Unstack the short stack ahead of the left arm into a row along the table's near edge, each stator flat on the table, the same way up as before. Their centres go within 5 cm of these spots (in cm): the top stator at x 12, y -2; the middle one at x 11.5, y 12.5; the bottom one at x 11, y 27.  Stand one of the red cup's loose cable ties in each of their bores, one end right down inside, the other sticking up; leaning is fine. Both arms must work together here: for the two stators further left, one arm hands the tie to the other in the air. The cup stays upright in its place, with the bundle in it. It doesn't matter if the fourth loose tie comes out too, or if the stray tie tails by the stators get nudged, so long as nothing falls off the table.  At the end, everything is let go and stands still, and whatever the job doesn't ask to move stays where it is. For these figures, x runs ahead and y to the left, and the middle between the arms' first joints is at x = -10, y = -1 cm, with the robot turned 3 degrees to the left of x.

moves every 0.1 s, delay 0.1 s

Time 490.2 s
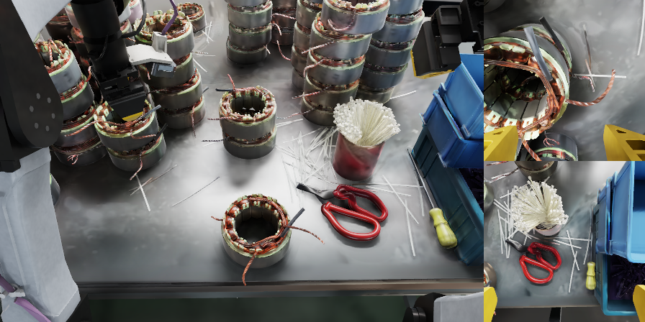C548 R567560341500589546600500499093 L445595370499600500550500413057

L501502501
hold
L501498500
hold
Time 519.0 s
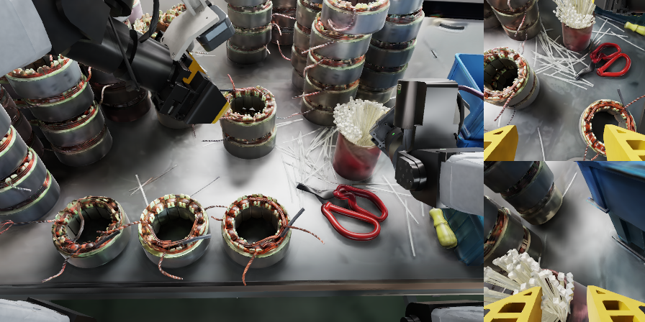C548 R567603362529549582570548447027 L489571347567566533544499410057

L504500504
L502499502
hold
hold
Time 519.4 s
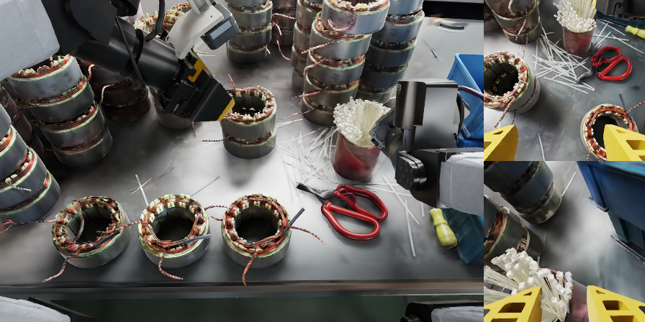C548 R567603362529549582570547447027 L491571348568565533544499410057

hold
hold
R500499500501500500474
R500499500501500500474
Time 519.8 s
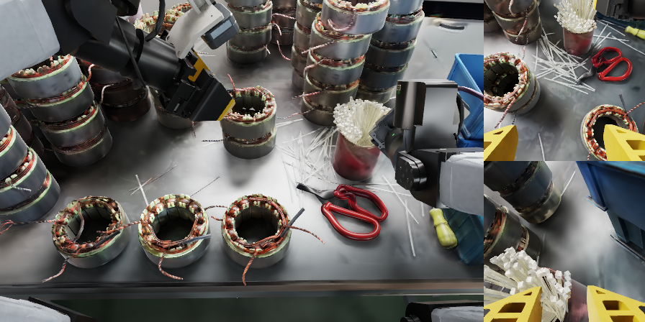C548 R567603361529549582570547446010 L491571348568565533544499410057

R500499500501500500492
hold
hold
hold
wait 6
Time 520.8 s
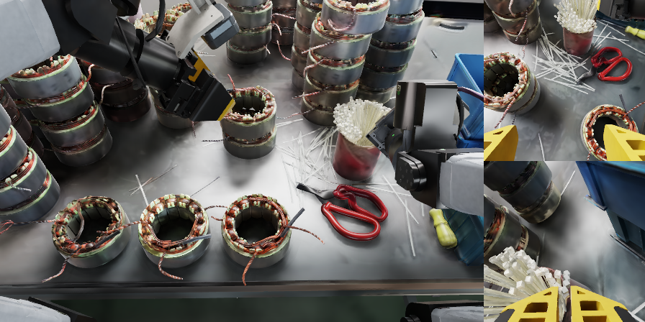C548 R567603361529549582570547446004 L491571348568565533544499410057

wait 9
R501496501
R502494500
R504486499499500500498
R506479499497500500498
